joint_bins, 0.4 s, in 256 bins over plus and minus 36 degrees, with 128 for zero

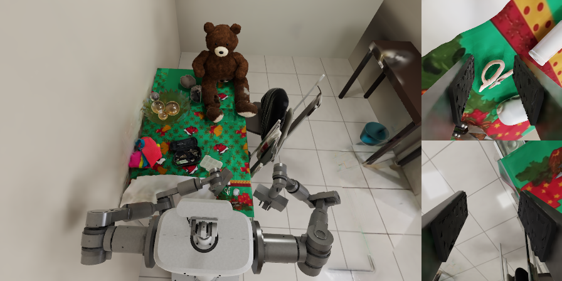R joints 152 -61 -128 -123 86 133 -69, 277 -319 147, 1 0 -100, 50 87 0, 44. L joints -116 -116 159 -74 -14 92 -126, 417 -100 26, 11 -23 -97, 77 -59 23, 33. Camera -150 -16 1395, 57 2 -82, 5 -100 2

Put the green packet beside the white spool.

128 128 128 128 128 128 128 121 123 128 128 122 123 135 111 200
